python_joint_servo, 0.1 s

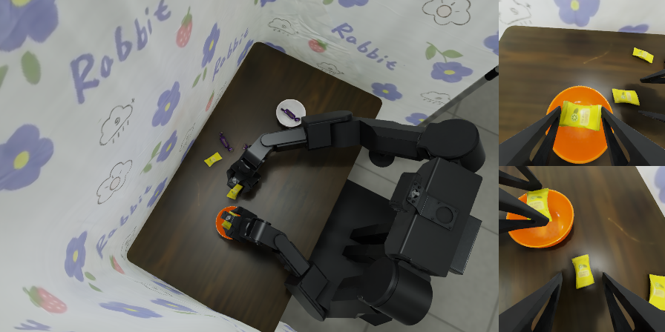R joints -47 3 51 -58 -36 39 52, 500 101 57, 13 60 -79, 98 -21 0, 60. L joints 11 -16 -17 105 11 23 -68, 460 222 80, 68 4 -73, 7 -100 0, 61. Camera 353 290 1291, 11 -22 -97, -88 -48 1
right.servo_j([-0.814, 0.057, 0.882, -1.007, -0.623, 0.685, 0.904])
right.gripper.move(0.060)
left.servo_j([0.184, -0.274, -0.292, 1.826, 0.185, 0.400, -1.190])
left.gripper.move(0.061)

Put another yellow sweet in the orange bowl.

right.servo_j([-0.820, 0.045, 0.893, -0.964, -0.598, 0.710, 0.860])
right.gripper.move(0.061)
left.gripper.move(0.021)
